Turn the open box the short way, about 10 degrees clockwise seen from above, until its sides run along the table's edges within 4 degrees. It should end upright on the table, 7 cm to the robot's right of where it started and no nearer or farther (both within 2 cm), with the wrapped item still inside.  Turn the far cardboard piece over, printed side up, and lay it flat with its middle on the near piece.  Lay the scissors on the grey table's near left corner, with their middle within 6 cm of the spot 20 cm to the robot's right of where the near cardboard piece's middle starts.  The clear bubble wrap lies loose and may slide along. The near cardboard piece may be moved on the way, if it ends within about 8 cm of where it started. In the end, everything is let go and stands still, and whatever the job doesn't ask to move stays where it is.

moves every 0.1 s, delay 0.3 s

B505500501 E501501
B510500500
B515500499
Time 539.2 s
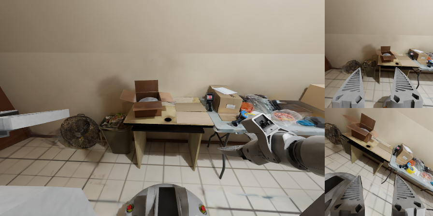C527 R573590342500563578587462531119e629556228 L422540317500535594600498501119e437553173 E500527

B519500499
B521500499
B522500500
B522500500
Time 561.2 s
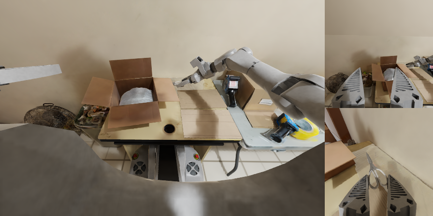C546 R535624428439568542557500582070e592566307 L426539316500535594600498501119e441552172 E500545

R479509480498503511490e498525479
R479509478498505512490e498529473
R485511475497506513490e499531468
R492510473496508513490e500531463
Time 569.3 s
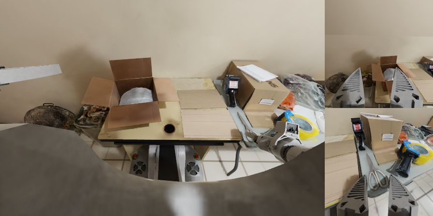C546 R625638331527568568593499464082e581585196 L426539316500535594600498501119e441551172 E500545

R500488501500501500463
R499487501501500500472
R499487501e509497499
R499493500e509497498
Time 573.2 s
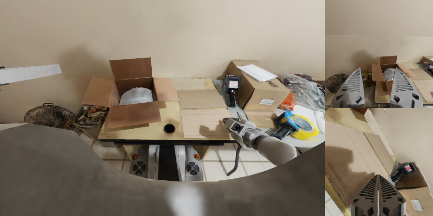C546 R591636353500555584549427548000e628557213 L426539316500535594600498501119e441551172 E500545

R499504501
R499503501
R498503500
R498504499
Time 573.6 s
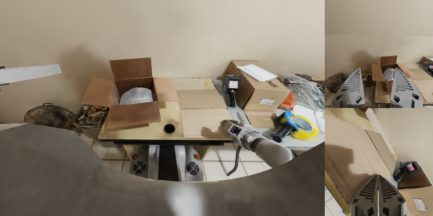C546 R591639353500555584549427548000e628558214 L426539316500535594600498501119e441551172 E500545

R495504499
R493504498
R491503497
R490503496
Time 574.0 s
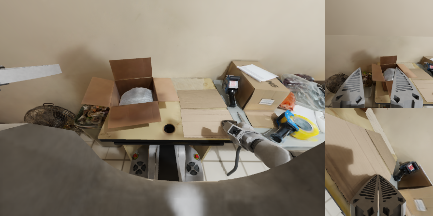C546 R591640354500553584549426547000e628558214 L426539316500535594600498501119e441551172 E500545

R489503496
R489504497
R489503497
R489503497e496508499
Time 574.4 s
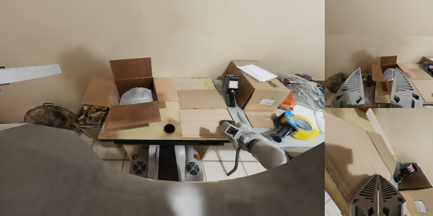C546 R588640354500553585549426546000e627560215 L426539316500535594600498501119e441551172 E500545

R491502497e496507498
R493501497
R495499497
R497496498
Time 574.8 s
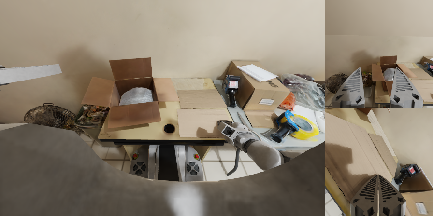C546 R585639354500554584549426547000e627561216 L426539316500535594600498501119e441551172 E500545

R498492501
R498491501
R499490502
R499490503
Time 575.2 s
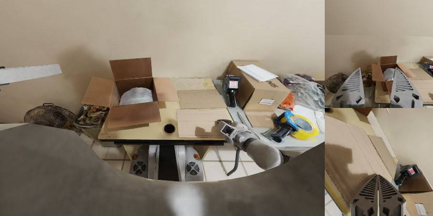C546 R584637354500554584549426547000e627562216 L426539316500535594600498501119e441551172 E500545

R498494501
R498492501
R498489504
R498493502
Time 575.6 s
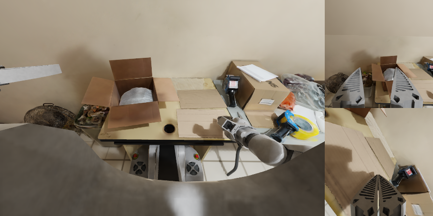C546 R584633356500554584549427547000e627562217 L426539316500535594600498501119e441551172 E500545

R498497500
hold
R498501499
hold
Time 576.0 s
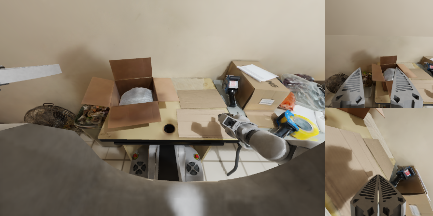C546 R584630357500554584549427547000e627562218 L426539316500535594600498501119e441551172 E500545

hold
hold
hold
hold
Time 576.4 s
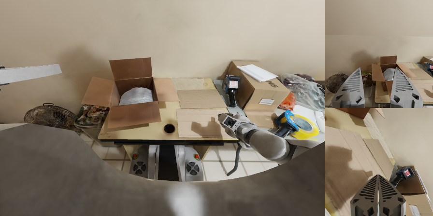C546 R584630357500554584549427547000e627562218 L426539316500535594600498501119e441551172 E500545

hold
R501501503e500501502
R504505511e500505507
R509509523e499511515
R513509537e499515523
R517507548e499516531
R520502557502500501500e499515537
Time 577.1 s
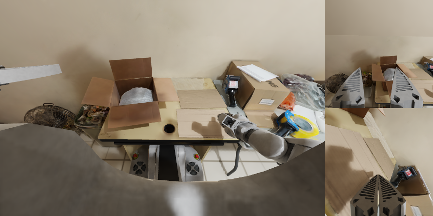C546 R585633360500556583549428549000e627564222 L426539316500535594600498501119e441551172 E500545

R523496562e499513540
R526491564e499510542
R527486563e499506542
R527480558e499503539
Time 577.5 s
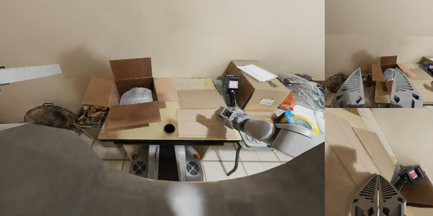C546 R592638379499556583550429549000e627569234 L426539316500535594600498501119e441551172 E500545

R525478550e499500533
R519481538502500499500e500498526
R512486524e500498517
R505491512e500499507
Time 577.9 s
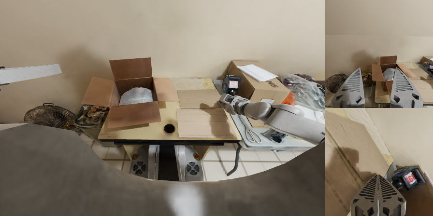C546 R602635399499556583550428549000e627571247 L426539316500535594600498501119e441551172 E500545

R501497503
hold
hold
hold
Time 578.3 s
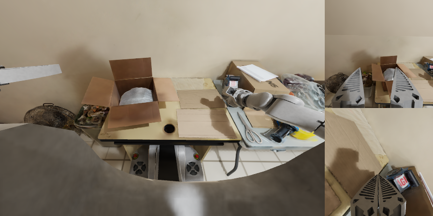C546 R606631405499555584549427548000e626571253 L426539316500535594600498501119e441551172 E500545

R499506500
R500511500
R500508501
R500505502
R499507502
R499507501
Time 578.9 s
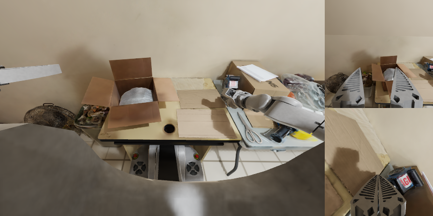C546 R605635405499555583549428548000e626572252 L426539316500535594600498501119e441551172 E500545

R500505501
R500505501
R500504501
R500503501
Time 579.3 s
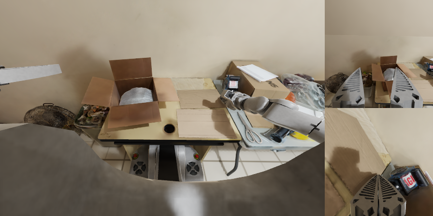C546 R605638405499555583550428548000e625573252 L426539316500535594600498501119e441551172 E500545

R500503500
R500504500
R502503499
R504503498
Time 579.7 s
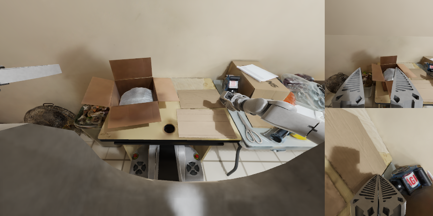C546 R605639405499555584550428548000e624574252 L426539316500535594600498501119e441551172 E500545

R504503497
R505503497
R506503497
R506503497
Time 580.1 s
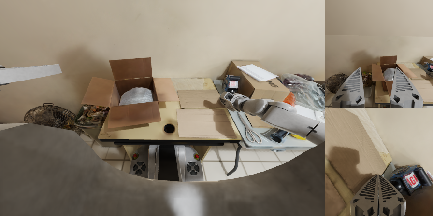C546 R606639405499554584549427548000e624574252 L426539316500535594600498501119e441551172 E500545

R504503498
R504504498
R505504498
R505504498
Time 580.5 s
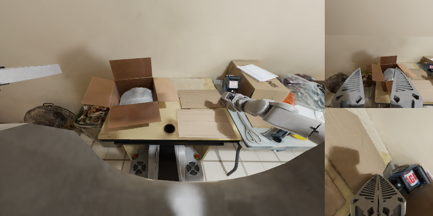C546 R607639405499554584549427548000e625573251 L426539316500535594600498501119e441551172 E500545

R504504498
R504504497
R505505497
R505505497
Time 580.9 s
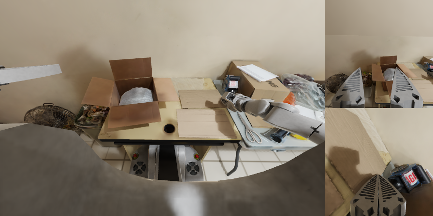C546 R608640405499554584549427547000e625573251 L426539316500535594600498501119e441551172 E500545

R505506497
R505507497
R505507497
R505507497
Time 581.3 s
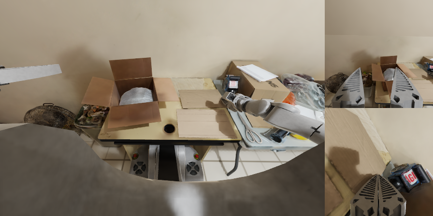C546 R608640405499554584549427547000e625573251 L426539316500535594600498501119e441551172 E500545

R504507497
R502506497
R500506497
R500505497
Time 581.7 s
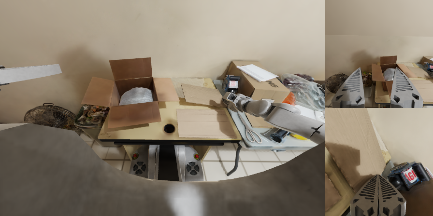C546 R610640405499554584549427547000e625573251 L426539316500535594600498501119e441551172 E500545

R500505497
R499504497
R499504497
R499504498
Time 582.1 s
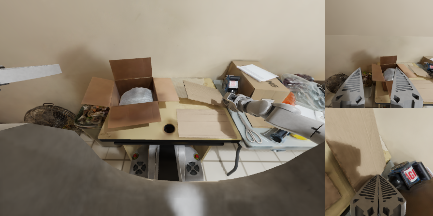C546 R611641405499554584549427547000e625573251 L426539316500535594600498501119e441551172 E500545

R499503498
R499503498
R500503498
R500503498
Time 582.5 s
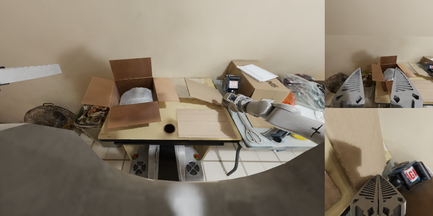C546 R611641405499554584549427547000e625573251 L426539316500535594600498501119e441551172 E500545

R499503498
R499502498
R500502498
R500503498
R499503498
R499503498
R499503492
R499503486
R500503485
R500503485
R499503483
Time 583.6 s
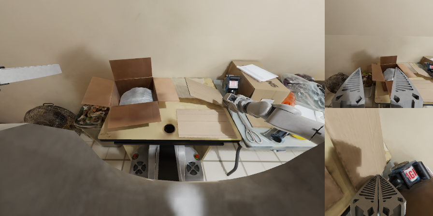C546 R610641403499554584549427547000e626572249 L426539316500535594600498501119e441551172 E500545

R499503484
R499503484e500499486
R499503483e500500485
R499504483
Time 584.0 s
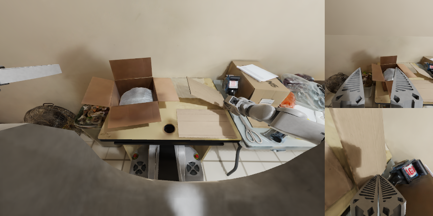C546 R611641398500554584549427547000e627570245 L426539316500535594600498501119e441551172 E500545

R499505483
R499504483
R498504484
R498504484e498501485
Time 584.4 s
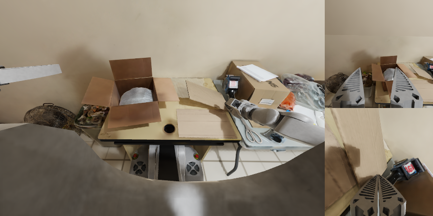C546 R611641392500554584549427547000e628569240 L426539316500535594600498501119e441551172 E500545

R498504482e497502483
R498505482
R499505483
R499504482
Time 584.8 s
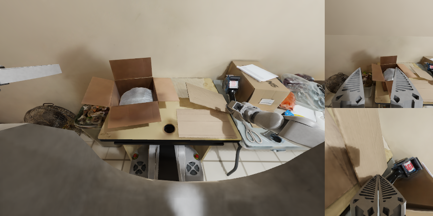C546 R610641387499554584549427547000e629567236 L426539316500535594600498501119e441551172 E500545

R498504483
R498504483e497500485
R498504482e496501484
R498505483
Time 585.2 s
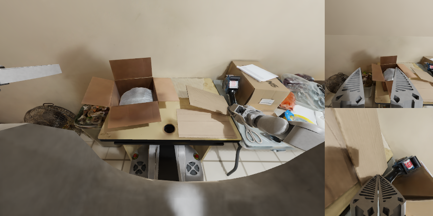C546 R611641381500554584549427547000e628566230 L426539316500535594600498501119e441551172 E500545

R498504483
R498504482
R498505483
R499504483
